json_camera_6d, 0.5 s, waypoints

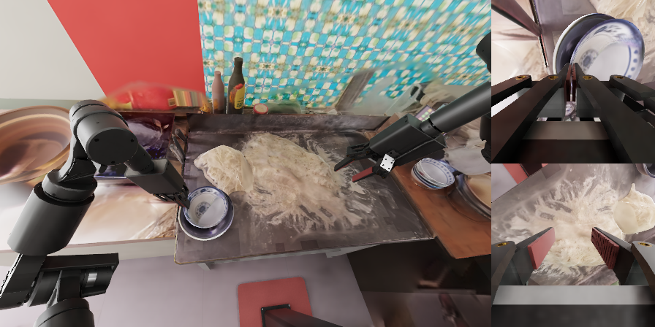R 313 29 556, -30 46 84, -86 -51 -3, 59. L -194 131 580, 13 56 82, 99 -8 -11, 2. Camera 691, 10 -56 -82
{"right": {"position": [0.313, 0.029, 0.556], "rotation": [-0.410, 0.729, -0.549, -0.860, -0.509, -0.035], "gripper": 0.059}, "left": {"position": [-0.194, 0.131, 0.580], "rotation": [-0.006, -0.822, 0.569, 0.991, -0.080, -0.105], "gripper": 0.002}}

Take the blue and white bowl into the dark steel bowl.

{"right": {"position": [0.313, 0.029, 0.556], "rotation": [-0.409, 0.729, -0.549, -0.860, -0.509, -0.035], "gripper": 0.060}, "left": {"position": [-0.199, 0.158, 0.617], "rotation": [-0.012, -0.820, 0.573, 0.992, -0.084, -0.099], "gripper": 0.000}}
